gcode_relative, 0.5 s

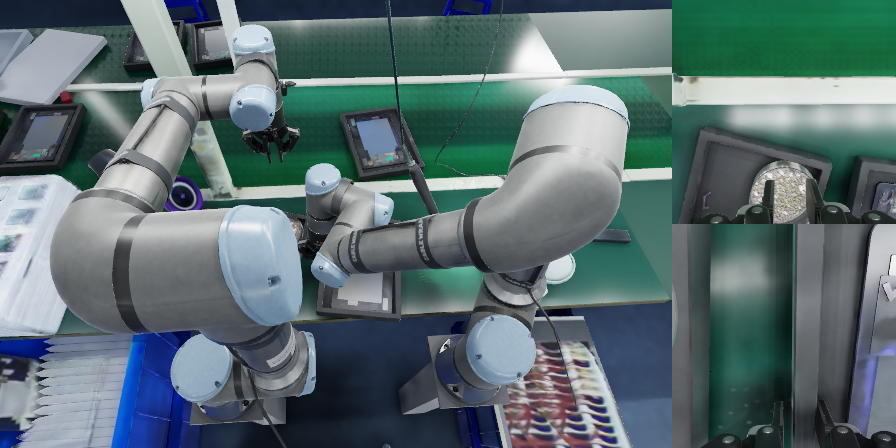R 288 50 26, -18 3 -98, -14 -99 0, 25. L 494 158 233, -1 0 -100, 0 -100 0, 25. Camera -142 43 936, 52 -3 -85, -6 -100 0

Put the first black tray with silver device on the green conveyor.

T1 G91 G1 X-0.1 Y0.5 Z9.5 A-0.1 B0.0 C0.3 S0.3
T2 G91 G1 X0.0 Y0.0 Z0.0 A0.0 B0.0 C0.0 S24.2
